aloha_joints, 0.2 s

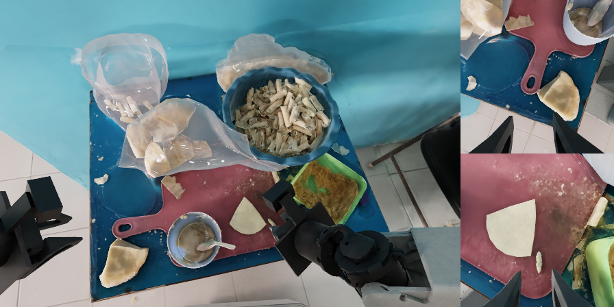R joints -39 -51 91 119 -78 -30 -43, 369 -46 58, 40 31 -86, 63 -78 1, 28. L joints -25 29 12 -125 -29 37 80, 357 291 154, 25 -42 -87, -86 -51 -1, 35. Camera 287 66 581, 40 -4 -91, -4 -100 3
[-0.435, 0.508, 0.210, -2.174, -0.507, 0.650, 1.395, 0.39, -0.676, -0.884, 1.580, 2.073, -1.365, -0.531, -0.755, 0.31]

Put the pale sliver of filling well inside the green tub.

[-0.435, 0.508, 0.210, -2.174, -0.507, 0.650, 1.395, 0.40, -0.686, -0.884, 1.575, 2.070, -1.384, -0.547, -0.747, 0.31]
